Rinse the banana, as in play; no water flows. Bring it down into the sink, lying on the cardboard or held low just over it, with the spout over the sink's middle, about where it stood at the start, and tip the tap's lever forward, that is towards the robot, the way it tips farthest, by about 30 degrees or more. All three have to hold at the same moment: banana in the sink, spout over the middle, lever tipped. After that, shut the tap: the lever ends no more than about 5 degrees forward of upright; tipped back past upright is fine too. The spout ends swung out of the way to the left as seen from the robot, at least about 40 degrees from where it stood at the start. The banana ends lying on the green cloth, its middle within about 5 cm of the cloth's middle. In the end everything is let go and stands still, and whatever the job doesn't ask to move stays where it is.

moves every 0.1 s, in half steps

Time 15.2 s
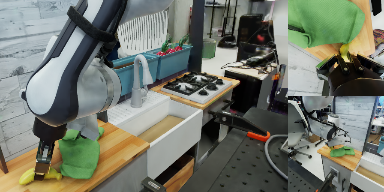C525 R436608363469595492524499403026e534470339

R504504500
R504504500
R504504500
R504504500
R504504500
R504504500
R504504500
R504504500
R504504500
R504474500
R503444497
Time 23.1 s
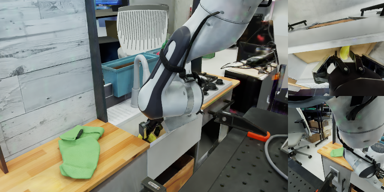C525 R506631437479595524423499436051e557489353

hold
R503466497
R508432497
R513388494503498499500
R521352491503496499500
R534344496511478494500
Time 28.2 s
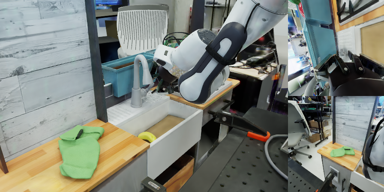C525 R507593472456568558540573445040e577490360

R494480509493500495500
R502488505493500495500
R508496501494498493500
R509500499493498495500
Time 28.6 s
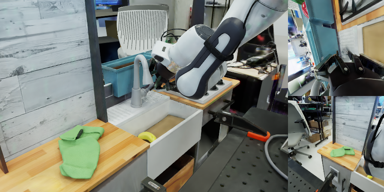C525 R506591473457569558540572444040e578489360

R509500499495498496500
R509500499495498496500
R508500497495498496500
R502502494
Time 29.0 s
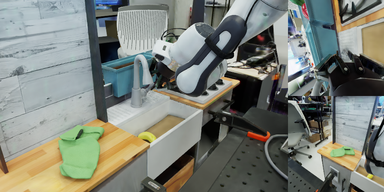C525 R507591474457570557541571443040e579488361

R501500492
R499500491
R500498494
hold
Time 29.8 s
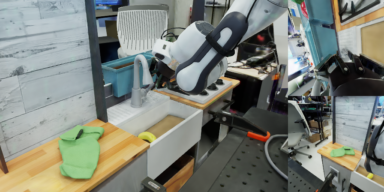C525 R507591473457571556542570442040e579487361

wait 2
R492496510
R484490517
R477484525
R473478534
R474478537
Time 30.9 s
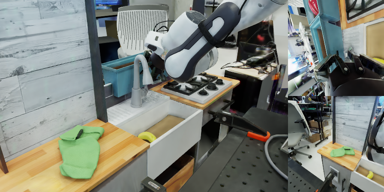C525 R501586476458573554544568442040e578487361

R503512519505504504500
R501510518505504504500
R501510518505504504500
R502506516506504502500
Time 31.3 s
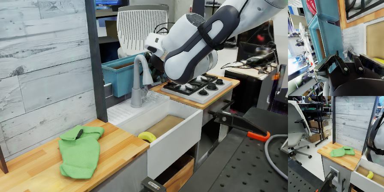C525 R501587476458573554543569441040e578489360

R503500519506504502500
R501492518506502502500
R498486514
R498488510
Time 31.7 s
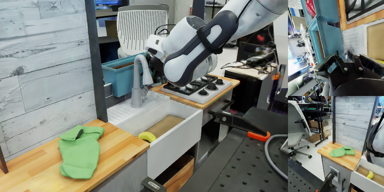C525 R502588478458572556542570442040e577492360

R499490504
R497492501
R498496499
R499498497
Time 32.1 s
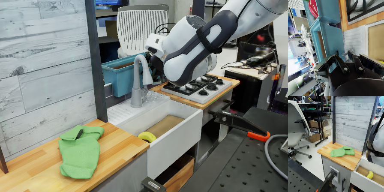C525 R501587479458571556542571443040e577492360

R500500496
R500500496
R500500496
R500502496
R500502496
R500502496
R500502496
R500502496
hold
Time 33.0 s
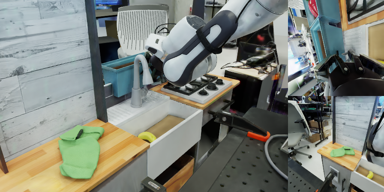C525 R501587479457571556542571443040e577492360

hold
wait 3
R513476488
R524456477
R542440461
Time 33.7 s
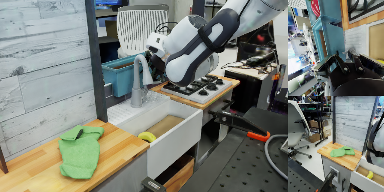C525 R502584478456569557541572445040e578488360

R556434447493502495500
R573448421487504490500
R584464398480504485500
R585482375476506484500
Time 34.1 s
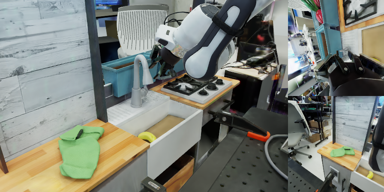C525 R511578470458572556544570443040e579470362

R578490361474506485500
R535494359477506488500
R495494362482506491500
R452492379488504493500
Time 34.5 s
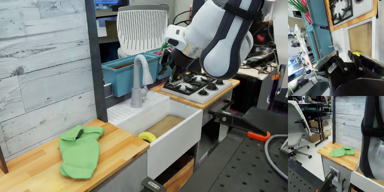C525 R518579453463578550546562437040e573455359

R420492392493504495500
R407490421
R407490443e421480460
R411490469e447492472
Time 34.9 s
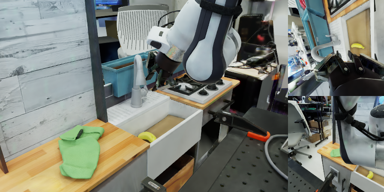C525 R505579442465579550545561435040e558450352

R415492485
R419496493
R418500499
R434500504
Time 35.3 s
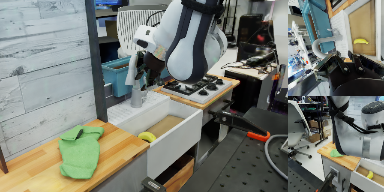C525 R497578440465579550545561435040e553449350

R448502505
R464506505
R472508506
R474508505
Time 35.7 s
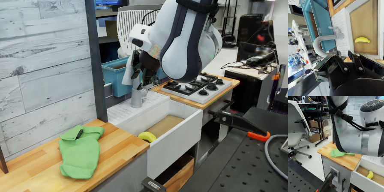C525 R494577440465579550545561435040e552449349

R474508505
R474508505
R480508503
R488508502
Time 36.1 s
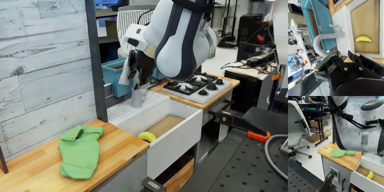C525 R491577441466580549546560434040e552450349

R496506500
R500504500
hold
hold
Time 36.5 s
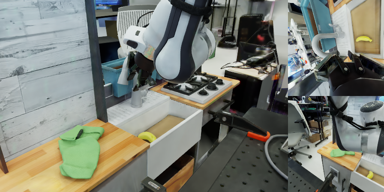C525 R491578441465580549546560434040e551451349

R503496499
R503496499
R503496499
R503496499
R503496499
R503496499
R503496499
R503496499
R503496499
R532500485492514510500
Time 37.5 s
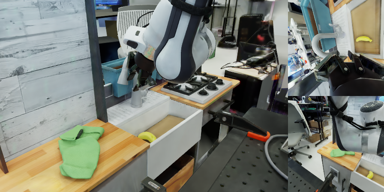C525 R491579441465580549546560435040e552451349

R562506469486528518500
R584522456474556528520
R594534449462580536520
R568550459452598539517
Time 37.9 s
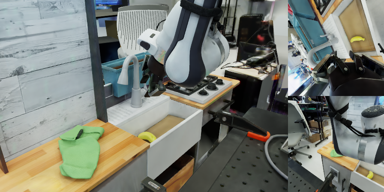C525 R503583438469582548519555419055e555450351

R541556469445608540508
R519566480441614539500
R508574490438616537500
R501576498441612534500
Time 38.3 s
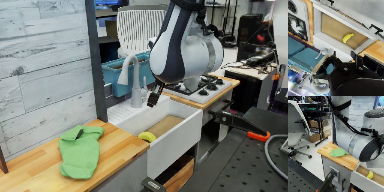C525 R508591435478590538463528412060e556451351

R497580507445608534500
R496572509456588528500
R494564509465568523500
R493548506479544515500
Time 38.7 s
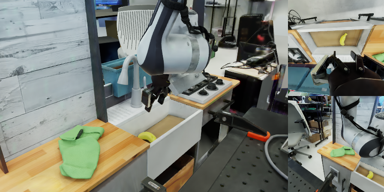C525 R509598435481594527428506431060e555456352

R490534503487528512500
R489524500493516508500
R488520497493510506500
R491518496493508506500
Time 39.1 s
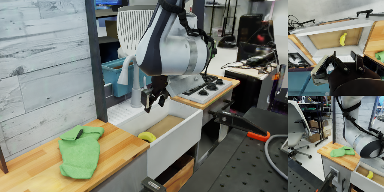C525 R508600436481594526424502436060e555458353

R491516494494508504500
R493514497496506505500
R496510499
R498506499
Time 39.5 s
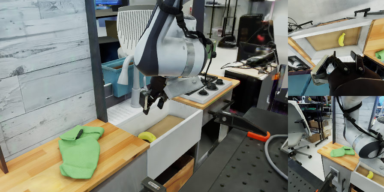C525 R507602436479595525421499438060e555459353

hold
hold
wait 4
R498528499
R497556503501500498500
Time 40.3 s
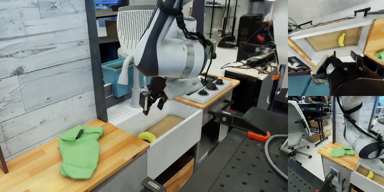C525 R507603436479595525421499438060e555461354

R493584506
R490602509
R489592511503502499500
R488586514
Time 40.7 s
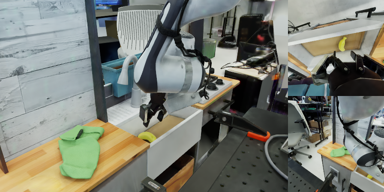C525 R507615435479595524421498439060e555472354

R487574516
R487564516
R490548515
R490540513
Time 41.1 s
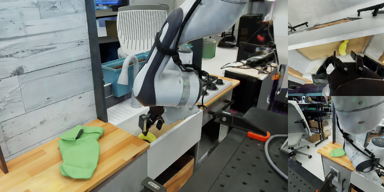C525 R506624436479595524421498439060e555481354

R493534512
R494530510
R494526509
R495524507
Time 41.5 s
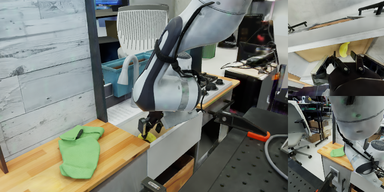C525 R506628436478595524421498439060e555486353

R498524506
R498526506
R498526506
R498520506
